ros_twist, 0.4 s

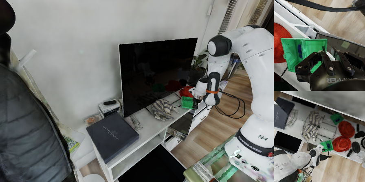R 432 -250 541, 13 -23 -96, -68 69 -25, 25. Camera -28 632 1222, 75 -41 -52, -47 -88 2

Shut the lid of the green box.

twist: {linear: {x: 0.006, y: -0.006, z: -0.023}, angular: {x: 0.00, y: 0.00, z: -0.01}}
gripper: {position: 0.026}
